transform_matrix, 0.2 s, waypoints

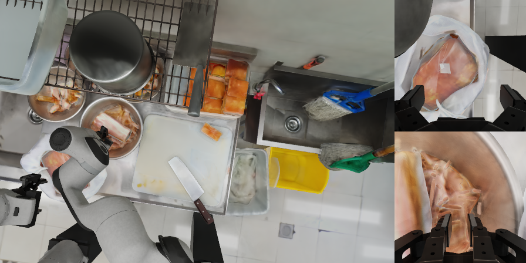R 518 220 72, 0 0 -100, -91 42 0, 20. L 323 297 309, -4 -1 -100, -100 0 4, 85. Camera 562 -169 1118, 6 0 -100, 16 -99 1
right matrix: -0.416 -0.909 0.001 0.518 -0.909 0.416 0.000 0.220 -0.001 -0.001 -1.000 0.072; gripper: 0.020
left matrix: 0.005 -0.999 -0.040 0.323 -1.000 -0.004 -0.013 0.297 0.013 0.040 -0.999 0.309; gripper: 0.085

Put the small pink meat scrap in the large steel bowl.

right matrix: -0.414 -0.910 -0.002 0.517 -0.910 0.414 -0.003 0.210 0.003 0.000 -1.000 0.123
left matrix: 0.004 -0.999 -0.040 0.323 -1.000 -0.004 -0.013 0.297 0.013 0.040 -0.999 0.309
